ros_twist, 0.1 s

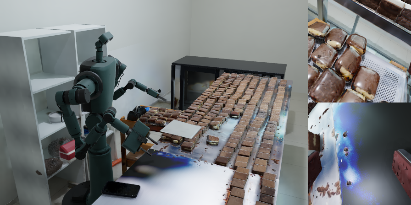R 470 -383 65, 80 5 -59, -42 -66 -62, 56. L 457 414 52, 88 0 -47, 15 -95 29, 86. Base. Camera 644 -1693 800, -12 93 -34, 99 13 0

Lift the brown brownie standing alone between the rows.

right_twist: {linear: {x: 0.209, y: 0.082, z: 0.070}, angular: {x: 0.84, y: 0.48, z: -0.45}}
right_gripper: {position: 0.054}
left_twist: {linear: {x: 0.000, y: 0.000, z: 0.000}, angular: {x: 0.00, y: 0.00, z: 0.00}}
left_gripper: {position: 0.086}
cmd_vel: {linear: {x: 0.000, y: 0.000}, angular: {z: 0.00}}
